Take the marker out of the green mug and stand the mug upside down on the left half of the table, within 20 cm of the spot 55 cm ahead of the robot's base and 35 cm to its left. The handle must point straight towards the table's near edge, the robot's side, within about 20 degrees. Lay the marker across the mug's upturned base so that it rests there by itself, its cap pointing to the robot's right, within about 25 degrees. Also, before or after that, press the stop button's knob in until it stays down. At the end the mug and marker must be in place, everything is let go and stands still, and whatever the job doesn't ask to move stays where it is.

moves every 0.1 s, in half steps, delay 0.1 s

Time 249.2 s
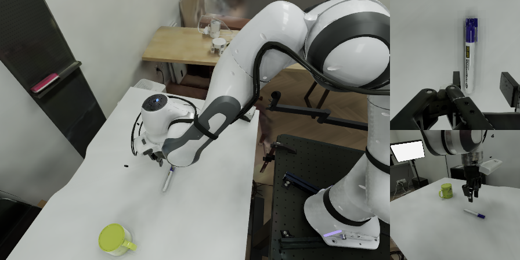C552 R479685347499600500596501473045e566543329

hold
R503496500
R504496501
R504496501
R504496501
R504496501
R504496501
R504496501
R504496501
R504496501
R504496501
R504496501
R504498501
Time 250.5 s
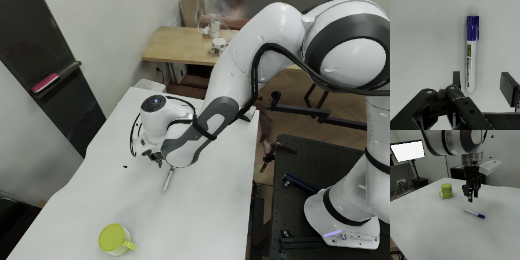C552 R478685347500600500596500472045e566544329

R504498501
R504500501
hold
hold
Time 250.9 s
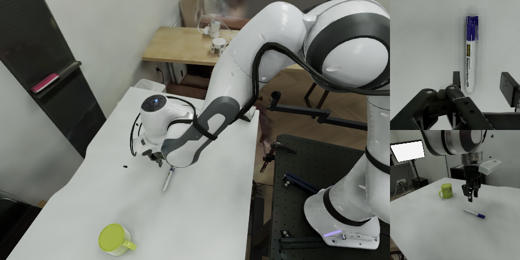C552 R478685347500600500596500473045e566543329

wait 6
R498524499
R497548500
R494570500500498500495
R489588501500498500495
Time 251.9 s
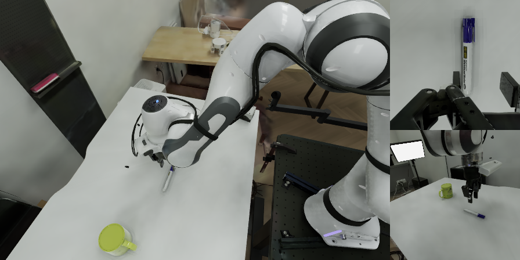C552 R480686347501600500596499472044e566544330

R482596500500498503494
R475590502
R470580503
R471558506505496504500
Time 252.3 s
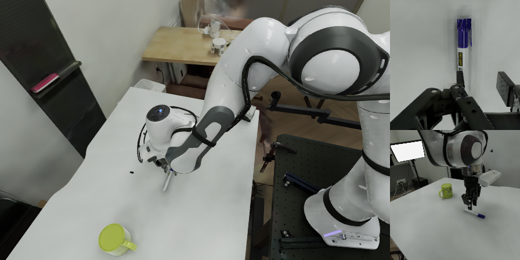C552 R482696346502600498596498472038e562549331

R471550506505496504500
R471542506505498504500
R472542505
R473542506
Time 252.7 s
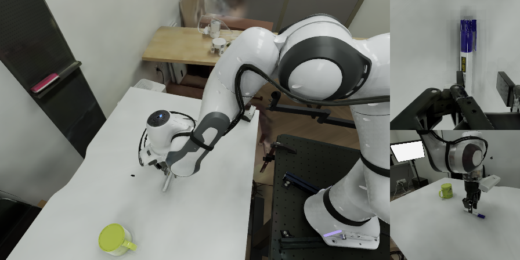C552 R481701346502600498596498473038e559552332

R475542505
R475544505
R475544505
R475538505
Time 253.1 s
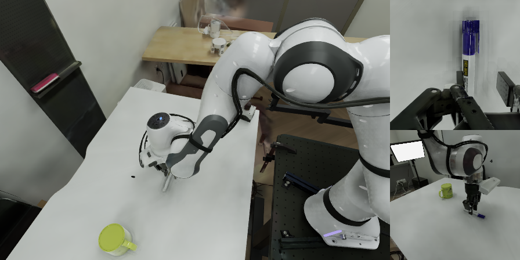C552 R481704347502600498596498473038e558554333

R476532503
R478526504
R478522504
R478520504
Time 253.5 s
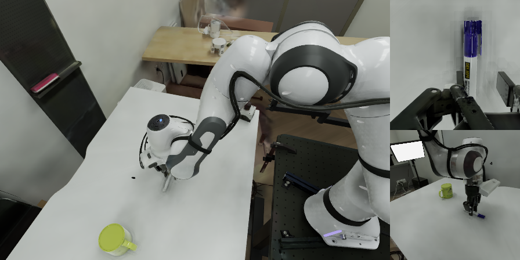C552 R481706347502600498596498473038e557556333

R478522504
R482520503
R489518501
R493510502
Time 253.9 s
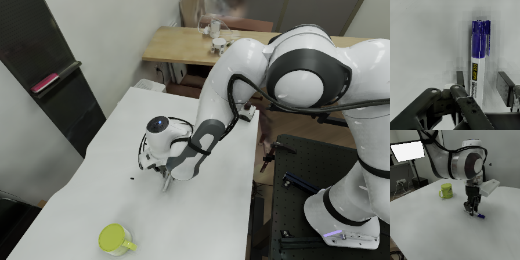C552 R478708347500600500596500473038e556557333

R496502502
R499496502
R502494501
R503494500
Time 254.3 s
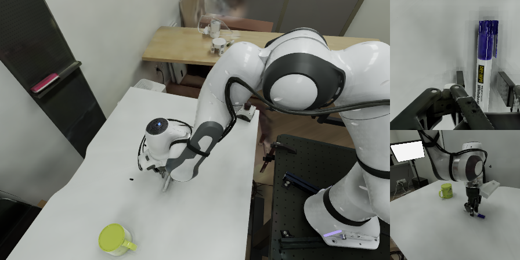C552 R477709347500600500596500473038e555559333

R504494498
R504494498
R504494498
R504494498
R504494498
R504494498
R504496498
R507496498
R507496498
R507498498
R507498498
R504498498
hold
